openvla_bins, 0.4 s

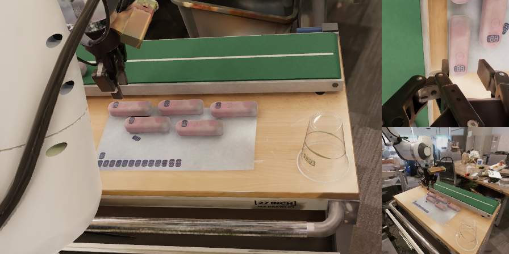R -148 -82 977, 16 68 72, -15 74 -66, 41. Camera 697, -16 -68 -72

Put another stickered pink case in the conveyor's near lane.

133 134 130 128 128 128 120
